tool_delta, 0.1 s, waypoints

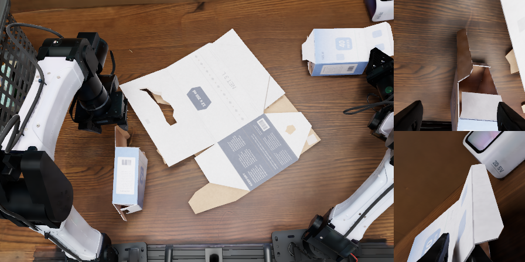R 415 784 476, -9 17 98, 70 71 -5, 15. L -255 729 271, 3 98 -20, 100 -2 8, 60. Camera 870, -7 94 33, 100 7 0

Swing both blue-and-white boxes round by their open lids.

R512493511500502499485 L490534486495512512500
